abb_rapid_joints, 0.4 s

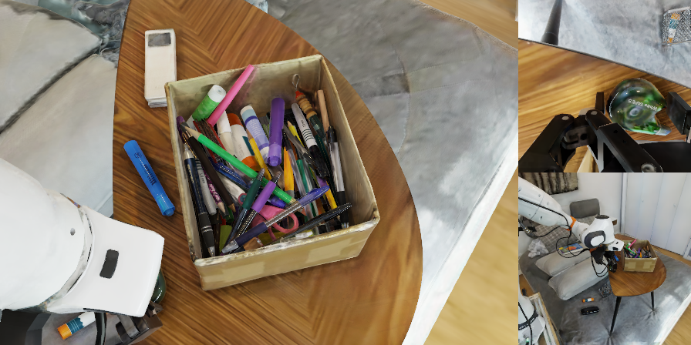R joints -6 -2 1 -134 -1 142 12, 539 -53 15, 17 -5 -98, 26 96 0, 57. Camera 528 -239 557, 36 29 -89, 65 -76 1
MoveAbsJ [-6.4,-2.3,1.1,-134.4,-1.4,142.0,12.1], vmax, fine, tool0;
g_MoveTo 57.2;

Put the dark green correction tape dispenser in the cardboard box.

MoveAbsJ [-6.3,-10.0,0.8,-128.8,-0.9,128.7,11.4], vmax, fine, tool0;
g_MoveTo 17.4;
